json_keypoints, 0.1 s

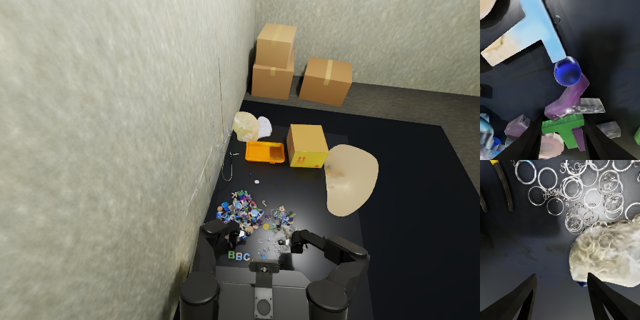R 346 -254 108, -1 -9 -100, 100 -1 -1, 53. L 413 134 13, -1 8 -100, -100 -7 0, 40. Camera -53 69 1472, 62 3 -79, 5 -100 0
{"right": {"points": [347.2, -243.4, 227.1, 309.5, -253.4, 107.9, 382.4, -253.8, 107.2]}, "left": {"points": [413.7, 123.8, 132.9, 382.6, 131.9, 13.5, 442.4, 136.1, 13.2]}}

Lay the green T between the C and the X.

{"right": {"points": [347.2, -243.3, 227.1, 309.3, -253.4, 107.9, 382.5, -253.7, 107.1]}, "left": {"points": [417.7, 123.9, 137.9, 390.7, 132.1, 18.2, 444.5, 135.9, 18.5]}}
